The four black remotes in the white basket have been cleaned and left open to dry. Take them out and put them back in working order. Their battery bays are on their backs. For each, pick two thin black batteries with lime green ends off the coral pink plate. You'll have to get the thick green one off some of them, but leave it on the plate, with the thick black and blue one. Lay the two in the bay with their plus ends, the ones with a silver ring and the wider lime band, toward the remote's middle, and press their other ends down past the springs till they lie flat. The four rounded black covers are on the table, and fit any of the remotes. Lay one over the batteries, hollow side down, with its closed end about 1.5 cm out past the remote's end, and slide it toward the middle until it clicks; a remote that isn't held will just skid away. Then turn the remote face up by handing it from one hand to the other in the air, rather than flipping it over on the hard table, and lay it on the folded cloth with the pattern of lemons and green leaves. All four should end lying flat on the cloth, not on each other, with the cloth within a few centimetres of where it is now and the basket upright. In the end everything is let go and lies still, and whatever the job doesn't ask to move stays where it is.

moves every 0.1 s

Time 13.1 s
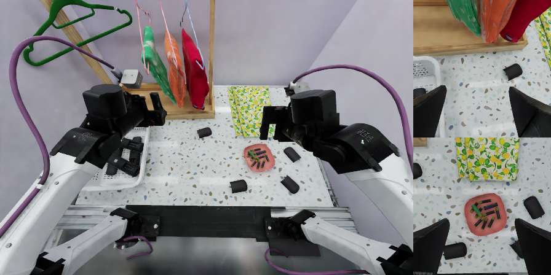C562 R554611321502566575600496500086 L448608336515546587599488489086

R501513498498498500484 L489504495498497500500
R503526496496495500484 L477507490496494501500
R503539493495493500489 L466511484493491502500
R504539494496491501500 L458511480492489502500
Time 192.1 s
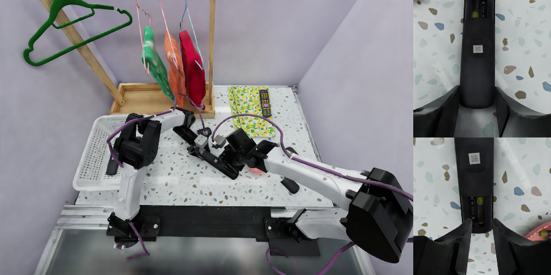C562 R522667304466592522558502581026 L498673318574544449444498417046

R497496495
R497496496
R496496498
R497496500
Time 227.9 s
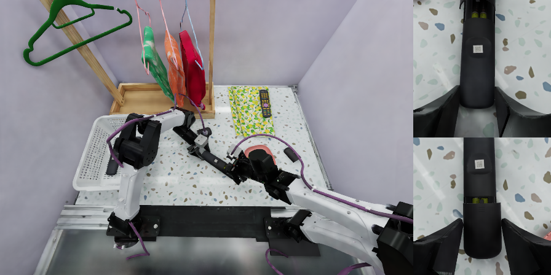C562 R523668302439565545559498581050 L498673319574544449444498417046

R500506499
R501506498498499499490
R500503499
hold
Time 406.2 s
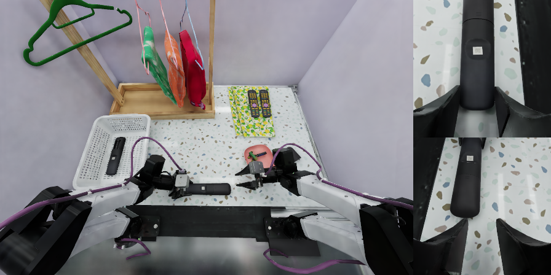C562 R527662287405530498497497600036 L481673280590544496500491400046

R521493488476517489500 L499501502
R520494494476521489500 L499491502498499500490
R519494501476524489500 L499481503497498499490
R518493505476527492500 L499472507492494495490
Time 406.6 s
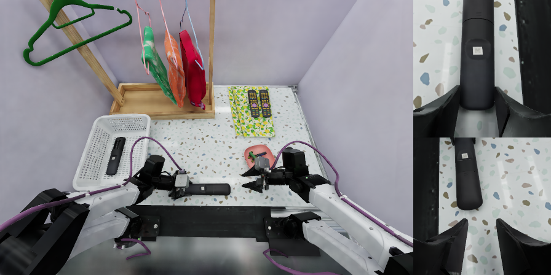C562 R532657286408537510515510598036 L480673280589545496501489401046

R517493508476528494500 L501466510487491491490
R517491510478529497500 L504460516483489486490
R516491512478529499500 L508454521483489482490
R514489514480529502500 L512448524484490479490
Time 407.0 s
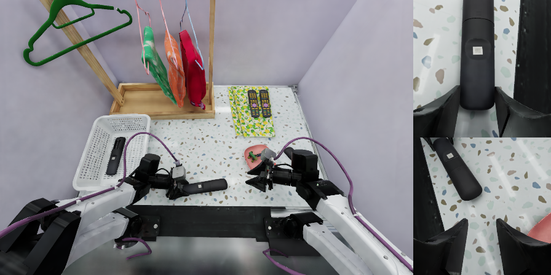C562 R536653289413541527539523589036 L478671281590544502517469407046

R513488516481529504500 L515443525486491476490
R512487518482529507540 L517441527488492475490
R511486521484530509540 L517440528489492474490
R510485523485529511536 L516442528489492475490
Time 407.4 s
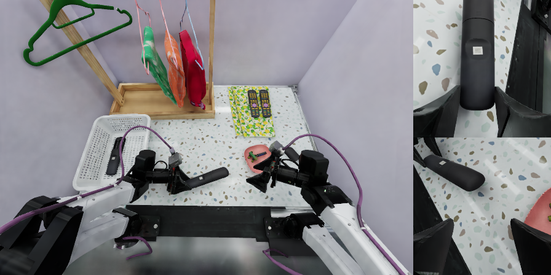C562 R539648293419540543557537573076 L480664286594534509527447419046

R509485524487529513509 L515442527489492475490
R508486525487528514506 L513444525489493476490
R507488525488527516500 L512446523490493477490
R506490525488527517500 L511447522490492478490
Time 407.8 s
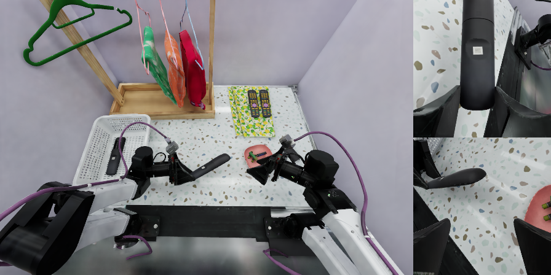C562 R541641299426534558566551555083 L484656293596522517528428437046

R506492525488526519500 L510448522491492478490
R505491526489526520500 L510450525491490479490
R504490527490525521500 L510451526491489480490
R502489527491524522500 L510451526492488481490
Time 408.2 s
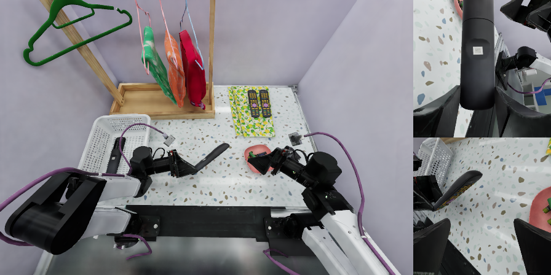C562 R542637305435527571566567535083 L486650298595514527525413458046

R500488526492523523500 L510449527493488481490
R498487525493522524500 L511449527493488481490
R498487526493521524500 L511449528492487481490
R497487525493521525500 L512447530493487481490
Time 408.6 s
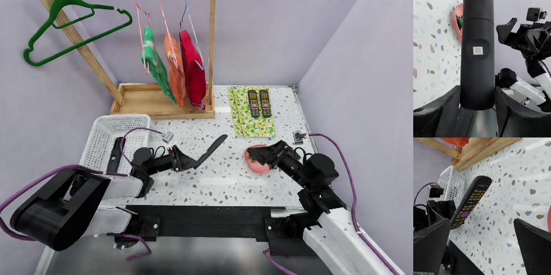C562 R540632311442519579554581520083 L488646302592511538520404480046

R497486525494521526500 L513445531493486480490
R493487521495521527500 L515443531494486480490
R492488520496521527500 L515442530494485480490
R489488515497521528500 L516441529495485480490
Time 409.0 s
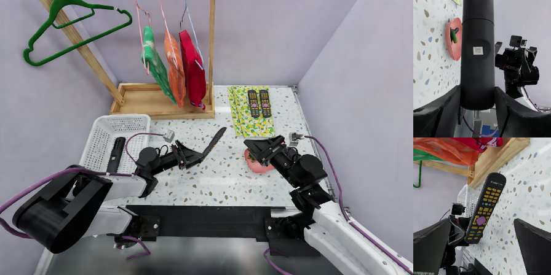C562 R535630315449514585537593507083 L493643308587512548512401502046

R490489512497521529500 L516441527495485480490
R490490509498522530500 L511444522500489483490
R492491508498522530500 L506447518506493486490
R488491509500519524500 L502450515510496488490
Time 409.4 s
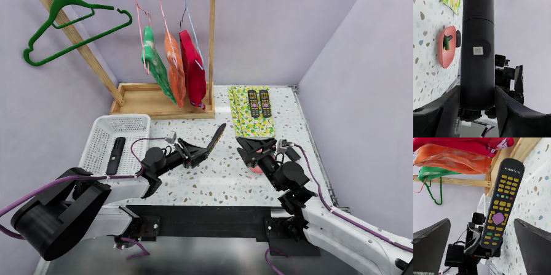C562 R526630316457508590516599499083 L496641311582514556506402517046

R487489510501516518500 L503450511513498489490
R488488510503513513500 L504449510515499489490
R489483509504511510500 L504448509516500490490
R491479510505509509500 L503452507515501491490
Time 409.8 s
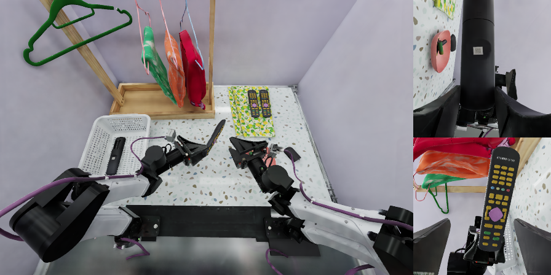C562 R520631317463506593509600497083 L496636313581510558502401515046

R492481509504508508500 L502461503513501492490
R494487508503506506500 L501476499509501495490
R493492507502505505500 L501491498504501498490
R493493506502504504500 L500498499
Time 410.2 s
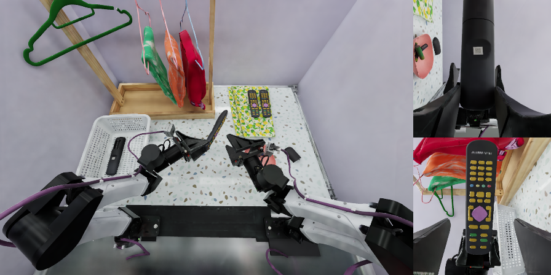C562 R517629318466504594506600498083 L497628314581500558496400505046

R493493505502504504500
R492492504502504504500
R494492504502504504500 L501501498
R496493504502503503500 L501502498
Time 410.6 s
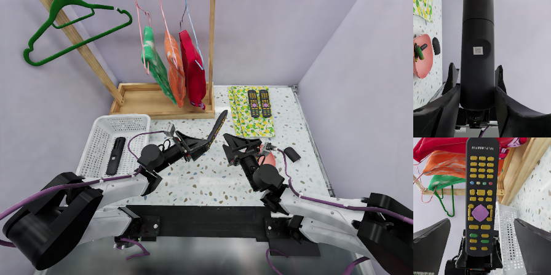C562 R514628319466503594505600499083 L497628314581500558496400505046

R500494504501503503500 L501501499
R501495503501503503500 L500502499
R501496503501503503500
R501496503501503503500
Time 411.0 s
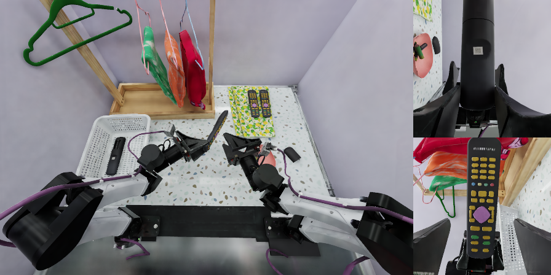C562 R514628319467502594505600499083 L497628314582500558496400505046

R500496503501502503500
R500497502
R500497501
hold
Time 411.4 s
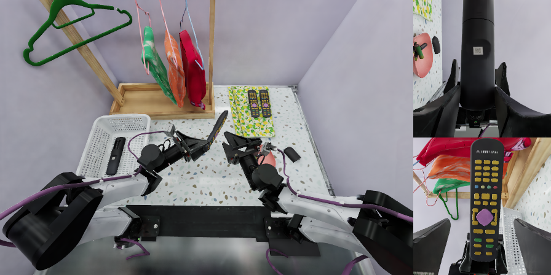C562 R515627320469500595502600500083 L497628314582500558496400505046

hold
hold
hold
R495504505498500501500
R491507511496501502500
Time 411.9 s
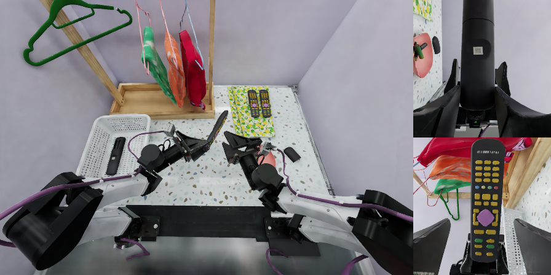C562 R514627320469501595502600500083 L497628314582500558496400505046

R490506515496501502500
R492505517497501501500
R496503516
R497504515
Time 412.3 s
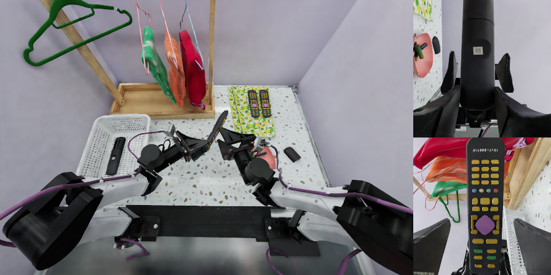C562 R510627324469502595499600498083 L497628314582500558496400505046

R500505515
R500505514
R499505510
R499504509
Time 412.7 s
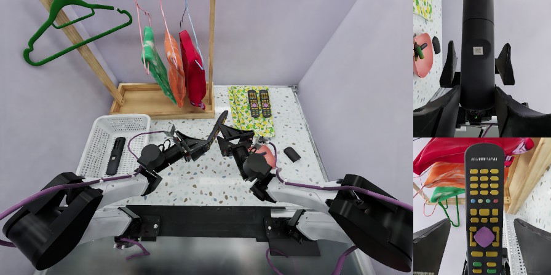C562 R510628328471502596499600498083 L497628314582500558496400505046

R499504509
R500503507
R499504507
R499504507
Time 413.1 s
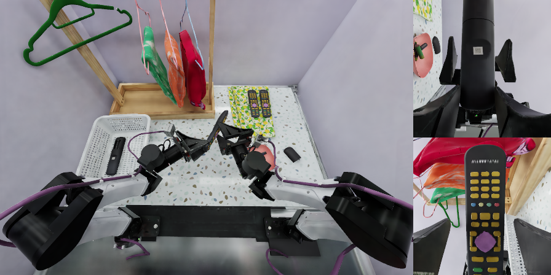C562 R509627330471502596499600498083 L497628314582500558496400505046

R500504507
R501505506
R502505503
R502505503
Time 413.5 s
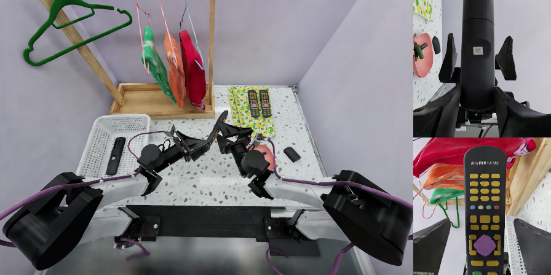C562 R508628331471502596499600498083 L497628314582500558496400505046

R502504502
R502504502
R501504502
R501504501
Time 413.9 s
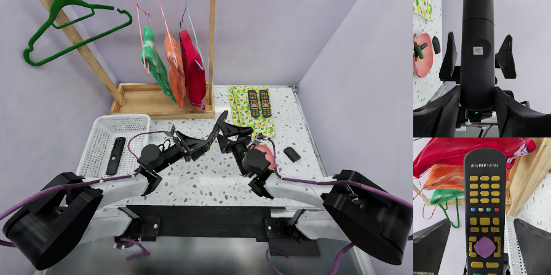C562 R509628331470502595499600498083 L497628314582500558496400505046

R500504500
R500503500
R500503500
hold
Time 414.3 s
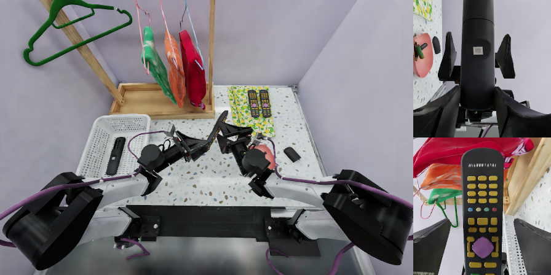C562 R509628331469503595500600497083 L497628314582500558496400505046

hold
hold
hold
hold
R500500500500500500460 L500500500500500500539
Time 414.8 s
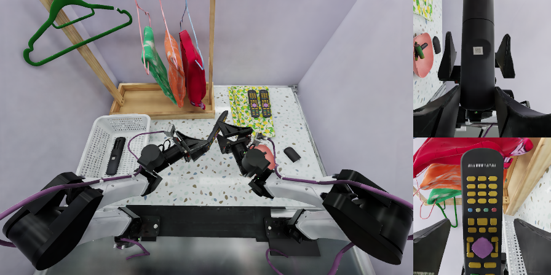C562 R509629331469503595500600497078 L497628314582500558496400505047

R500500500500500500460 L500500500500500500539
R500500500500500500460 L500500500500500500536
R501495500501500501460 L500503500
R501492500502500502460 L500504500
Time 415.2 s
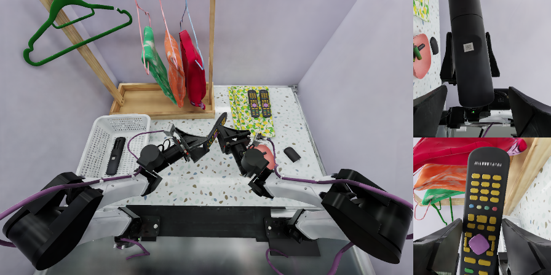C562 R509631331470506595502600494051 L497627314582498558495400503084

R501492500502500502460 L500505500
R500492499502500502490 L500505500
R500492499502500502490 L490505493
R500492499502500502490 L480505485
R500492499502500502490 L469502477498500502500
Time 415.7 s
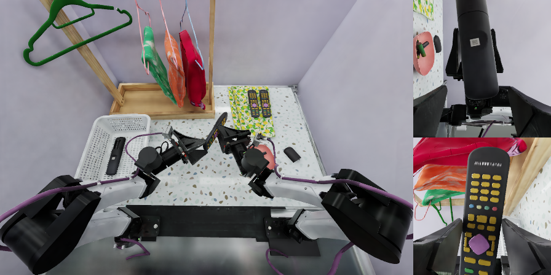C562 R509631331470506595502600495051 L493629311581500558496400505084

R500493499502500502490 L463494475500500503500
R500493499 L466493476500501504500
R500494499 L464500482498503511500
R500496499 L463511488494504517500
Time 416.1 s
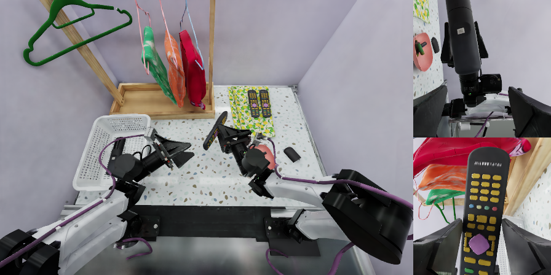C562 R509629331470504595501600496051 L480622306579497561499400498084

L467517493491504519500
L468517495491505520484
R500503500 L467518494491506521484
R500502500 L469518494491506519488
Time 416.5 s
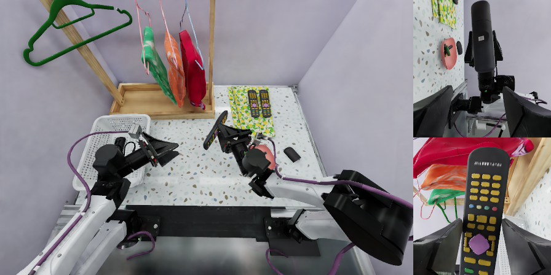C562 R509628331470503595500600497051 L468625308577514563518402501069

R507507507499499495490 L467518492492506519500
R513511513498497490490 L467517490493508519500
R515513515498496488490 L469516491494507517500
R519518519496495482490 L467517492494507517500
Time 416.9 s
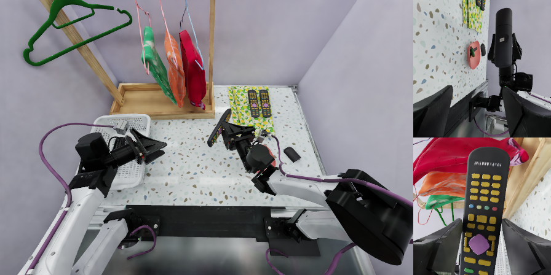C562 R514630335470505595505600496051 L456628310572531562536407504068

R516521520496492479490 L467518489495507517500
R513520518496492479490 L470514490496506515500
R513520521496491478490 L468512491497506516500
R512521521495490476490 L467512491497507517500
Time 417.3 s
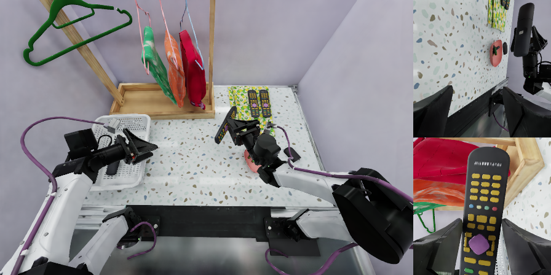C562 R521634342468514594521597493051 L445633310567545559552415505068

R511520520495490478490 L469510494497505516500
R513523523495491477490 L465513495497504517500
R513529523493490476490 L464515494496504519500
R511531521493491477490 L465513496496503517500
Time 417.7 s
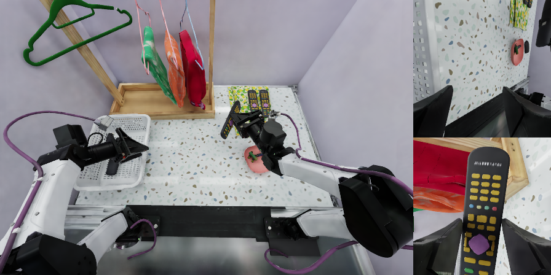C562 R526635350467521592539592493051 L434636311560556558566425504068

R513533523492491476490 L462514497496502518500
R513534524492491476490 L461515497496502519500
R512531522492491478490 L463513497496502517500
R513531525492492477490 L461514499496502518500
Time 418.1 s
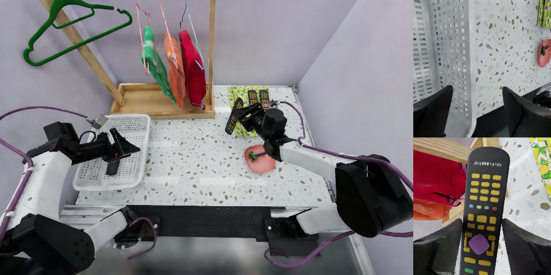C562 R531640358467531589555583491051 L422641312550566557578438503068

R514532525492491476490 L459515499496501519500
R512530523493492478490 L463513499497501517500
R513530525492492477490 L460514500497501519500
R514531526491492476490 L457515502498501520500
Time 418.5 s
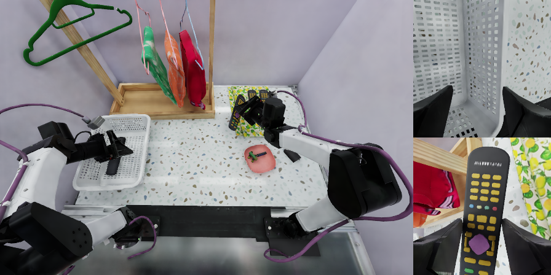C562 R535644367470540586570571491051 L412646312539574555588452503068

R511529524492492478490 L459514504498500519500
R512529526492492478490 L456516505499500520500
R513532525491492477490 L454517506499500521500
R512530524491493478490 L458516506499500519500
